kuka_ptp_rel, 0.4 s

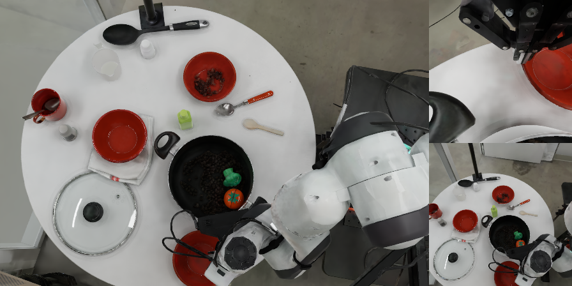R joints 22 42 6 -128 -25 171 -60, 441 267 66, 3 1 -100, 94 35 4, 3. Camera 500 254 1437, 3 -21 -98, -98 -18 1

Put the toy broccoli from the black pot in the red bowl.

PTP_REL {A1 0.50, A2 -0.09, A3 -0.39, A4 -0.15, A5 0.04, A6 0.23, A7 0.34}
GRIP(30.3)
